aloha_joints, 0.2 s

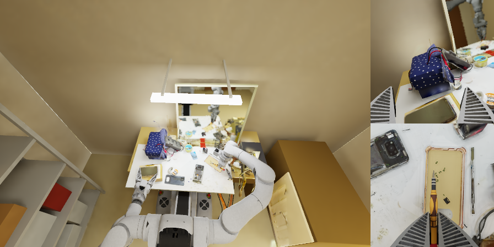R joints 9 -57 -110 -95 51 -61 37, 521 -297 52, 6 8 -100, 82 -57 0, 11. L joints 164 36 -21 -167 -20 22 25, 370 251 226, 94 -2 -34, -13 -95 -29, 119. Camera -96 -50 1313, 65 4 -76, 5 -100 -1
[2.859, 0.633, -0.362, -2.911, -0.355, 0.391, 0.445, 0.99, 0.153, -0.996, -1.916, -1.662, 0.888, -1.060, 0.650, 0.09]

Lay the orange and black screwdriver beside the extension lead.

[2.859, 0.633, -0.362, -2.911, -0.355, 0.391, 0.445, 0.99, 0.154, -0.996, -1.913, -1.662, 0.895, -1.059, 0.648, 0.04]
